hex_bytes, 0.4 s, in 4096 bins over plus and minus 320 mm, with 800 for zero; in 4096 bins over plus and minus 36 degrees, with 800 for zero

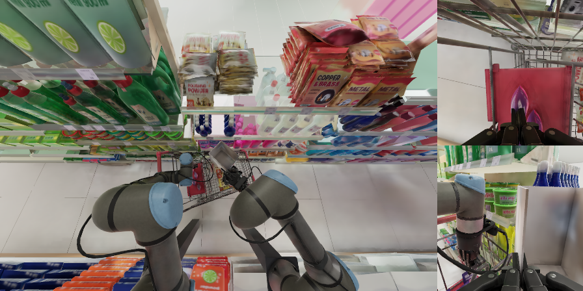R 25 805 127, -72 16 68, 68 -4 73, 3. L -237 1023 165, -11 99 -2, 97 11 20, 3. Camera 1011, 0 94 34, 100 0 0

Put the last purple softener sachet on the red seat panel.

800800800800800800FFF7FF80481E8057FB807BAB
